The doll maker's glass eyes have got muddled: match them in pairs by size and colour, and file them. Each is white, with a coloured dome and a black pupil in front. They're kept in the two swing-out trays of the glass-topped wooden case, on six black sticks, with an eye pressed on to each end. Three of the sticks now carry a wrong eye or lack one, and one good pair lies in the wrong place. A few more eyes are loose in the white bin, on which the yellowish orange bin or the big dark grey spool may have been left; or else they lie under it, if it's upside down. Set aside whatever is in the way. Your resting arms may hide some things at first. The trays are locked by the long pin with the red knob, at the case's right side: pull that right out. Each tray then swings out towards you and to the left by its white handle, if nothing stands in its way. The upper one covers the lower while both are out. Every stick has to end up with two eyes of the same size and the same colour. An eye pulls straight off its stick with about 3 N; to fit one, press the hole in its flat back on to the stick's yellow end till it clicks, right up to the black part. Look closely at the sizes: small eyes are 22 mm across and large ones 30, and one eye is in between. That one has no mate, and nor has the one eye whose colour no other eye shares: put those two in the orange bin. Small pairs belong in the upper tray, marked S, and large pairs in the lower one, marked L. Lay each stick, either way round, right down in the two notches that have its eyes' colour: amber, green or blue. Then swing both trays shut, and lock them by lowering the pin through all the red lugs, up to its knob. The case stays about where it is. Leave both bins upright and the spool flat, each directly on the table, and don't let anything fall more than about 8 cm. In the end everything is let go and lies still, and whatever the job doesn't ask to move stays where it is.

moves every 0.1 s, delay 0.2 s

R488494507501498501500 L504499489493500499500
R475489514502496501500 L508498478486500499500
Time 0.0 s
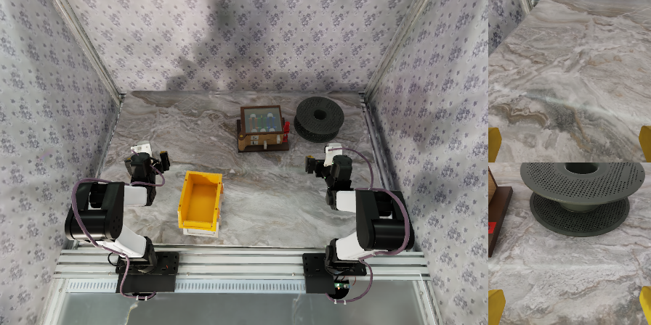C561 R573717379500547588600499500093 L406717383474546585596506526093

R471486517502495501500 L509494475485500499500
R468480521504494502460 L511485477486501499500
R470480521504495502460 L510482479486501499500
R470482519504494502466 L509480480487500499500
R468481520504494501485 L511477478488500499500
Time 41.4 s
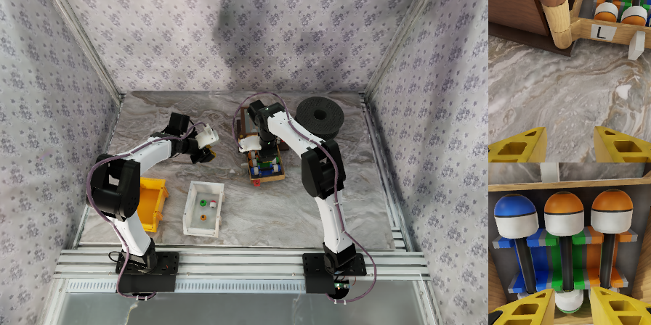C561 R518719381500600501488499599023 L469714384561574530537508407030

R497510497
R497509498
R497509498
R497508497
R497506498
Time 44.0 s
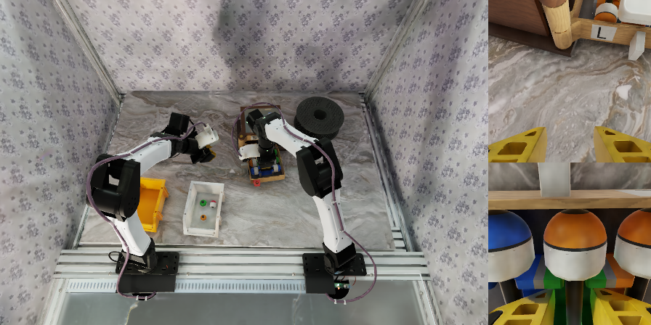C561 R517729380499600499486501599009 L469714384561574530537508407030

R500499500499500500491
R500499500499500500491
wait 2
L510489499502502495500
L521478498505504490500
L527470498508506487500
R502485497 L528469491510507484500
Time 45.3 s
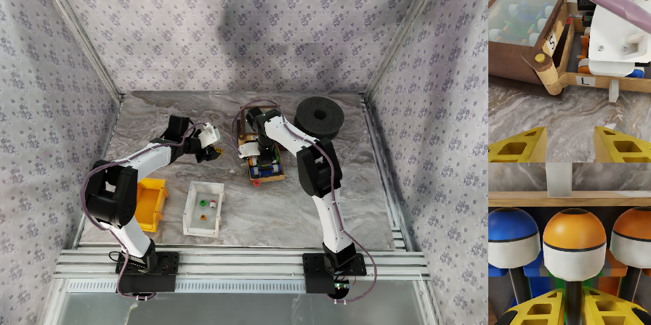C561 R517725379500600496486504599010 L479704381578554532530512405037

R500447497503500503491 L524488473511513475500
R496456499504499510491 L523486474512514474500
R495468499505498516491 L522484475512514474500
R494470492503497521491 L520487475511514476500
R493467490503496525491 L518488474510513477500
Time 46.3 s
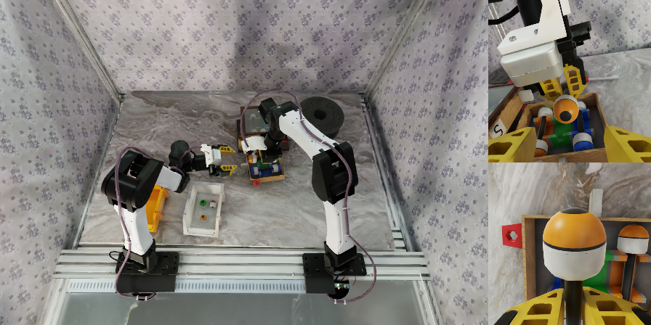C561 R515710372470595489480505598010 L492700365599504512511519402044

R494484497504497511491 L496503501497496499500
R495481503507499509491 L503504503497496500500
R496480505507500507491 L508505505497496500500
R498481505507500506491 L511506507497496500500
R499481504507500505491 L513506508497496500500
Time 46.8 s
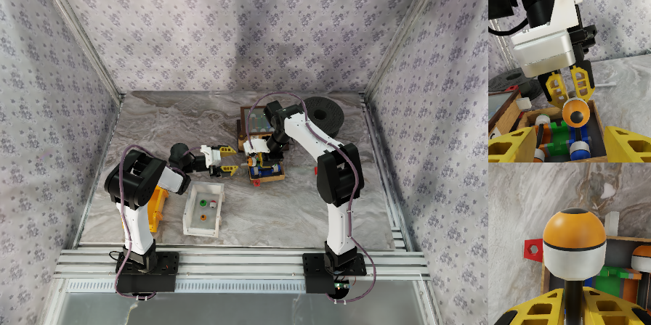C561 R513711368462591485476507597010 L492698365599501512511520403044

R499483504506500505491 L512509510496495501500
R499487502505500503491 L508512510495494501500
R499494501 L508514509495493501500
L508516507494493502500
R500503500 L509515505494493502500
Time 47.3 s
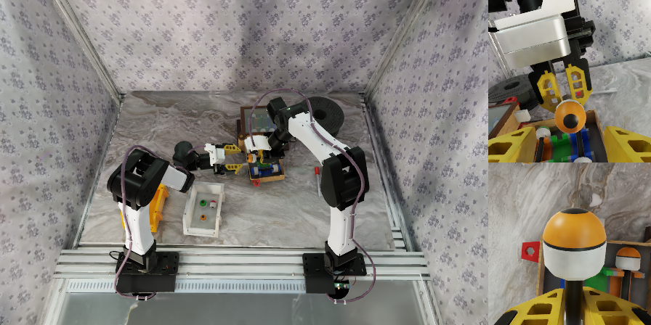C561 R513705370457590491476499597010 L497696365600500510510522403044

R500502500 L507513506494493502500
R500502500 L504513507494493502500
R500502500 L501513508494493502500
R500502500 L500514508494494502500
R500502500 L501514508494494502500
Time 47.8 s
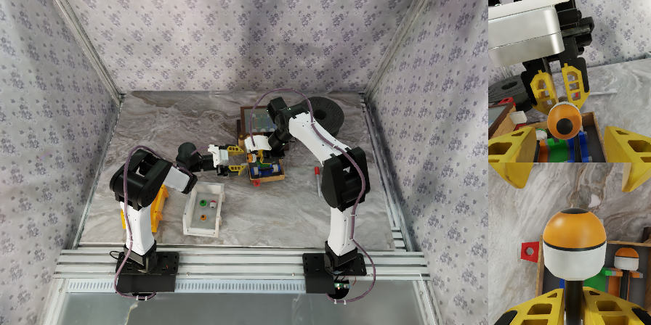C561 R513705370457590491476499597010 L499696365599500510510521403044

R500502500 L501514508494494502500
L501513507495495502500
L500510505496496502500
L500506503497498501500
L500503501
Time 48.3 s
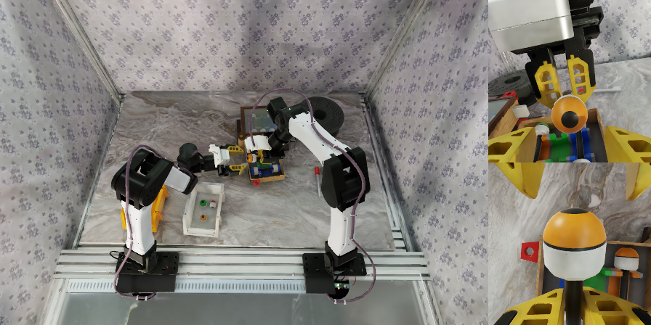C561 R513705370457590491476499597010 L499699366599501514514518403044

L500502499
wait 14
L505497500501499499500
L510494501502499498500
L514496502501499499500
L516497506500498499500
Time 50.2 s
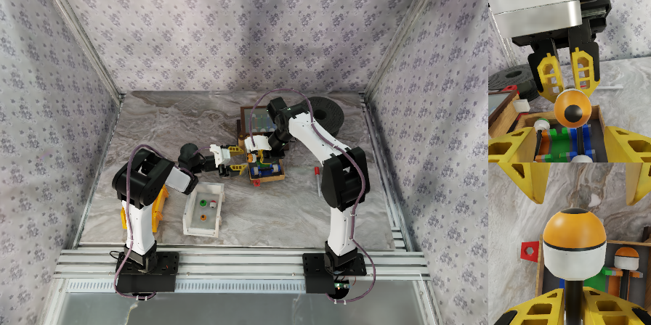C561 R513706370457590491476499597010 L500700366599502514514516402044

L517495509
L518495510501498499500
L512497509
L507498508
L502499508
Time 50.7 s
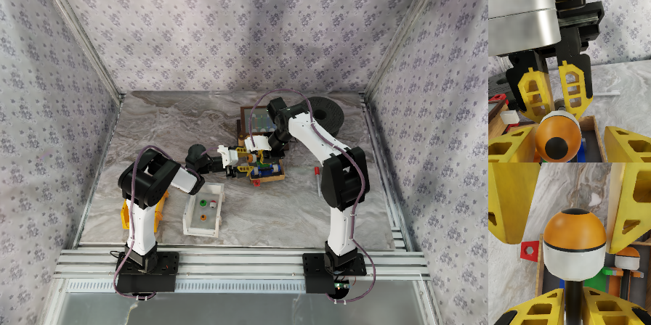C561 R513706370458590491476499597010 L507699365599501512512517402044

L501499507
L501499507
L501499507
L501498506500498500477
L500499504500498500477
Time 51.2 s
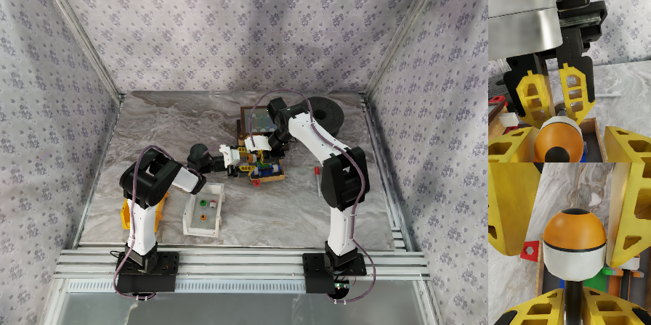C561 R513706370458590491476499597010 L507699366599501514513517402044

L500500502500499500487
L500500500500500500492
L500500500500500500492
L500500500500500500492
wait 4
R500500500
R501500501
R503501501500501499491 L499498501
R505503501 L499497501501500499490
R508505502500501497491 L498495501502500499490
R511506502500502495491 L498494502503500499490
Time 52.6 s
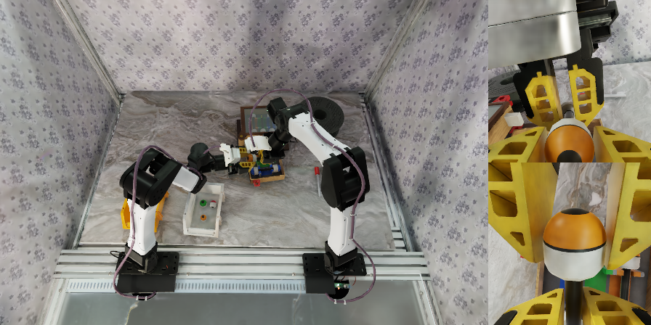C561 R513706370458590491476499597010 L507699367599501515515517403029

R515508503499502493491 L496491502504500498490
R519511503499503491491 L494489502505499498490
R523512504499503490491 L493486501505499497490
R526513504499504488491 L492483500506500497490
R525512503499504489491 L489482499507500497490
R524512503499503489491 L487481498507500497490
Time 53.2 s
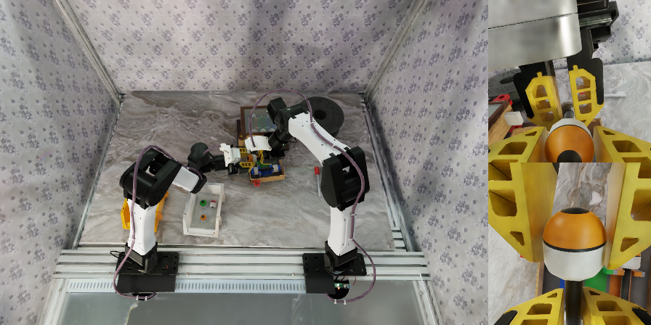C561 R513706370458590490477499597010 L507699367599502515515516402029

R520510501499503491491 L488481497507500497490
R513508497498501494491 L490481495507501497490
R510506496498501495491 L492479494507501497490
R509506495497501496491 L492479495507501496490
R508505495497501496491 L485485494505503503490
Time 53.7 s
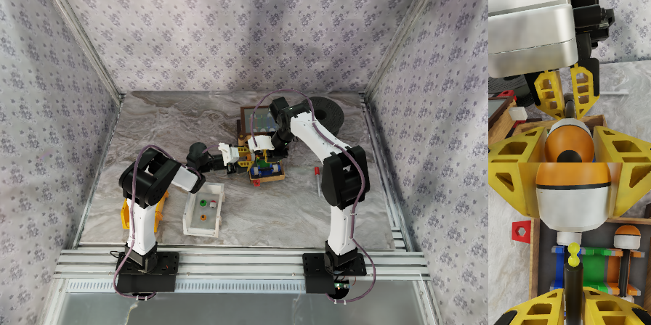C561 R518708372464593493479499598010 L506700368599502517516516403029

R507505494497501497491 L478491494503505510490
R505504495497500498491 L476497496501506515490
R503503496 L478508496497505518490
L480517497494505519490
L481518498494505519490
